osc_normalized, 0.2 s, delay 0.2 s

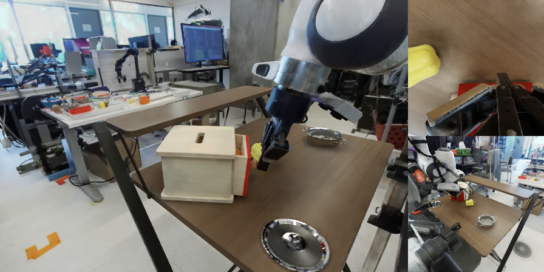R 559 193 50, 21 17 -96, -62 78 0, 0. Camera 342 559 287, 69 -62 -37, -68 -73 -4

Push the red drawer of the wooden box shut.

[0.038, 0.031, 0.004, 0.000, 0.000, 0.000, 0.99]
